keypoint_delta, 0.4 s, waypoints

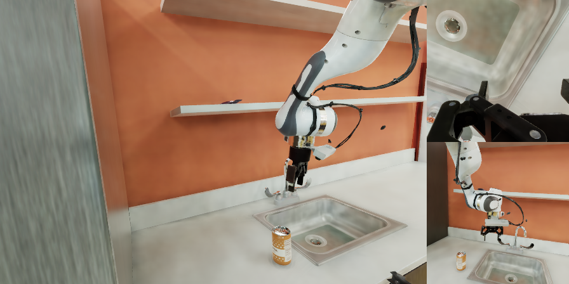R 297 303 763, -10 99 6, -66 -2 -75, 87. Camera 591, -1 13 99, 100 6 0

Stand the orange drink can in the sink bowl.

R462499436498499505498501504
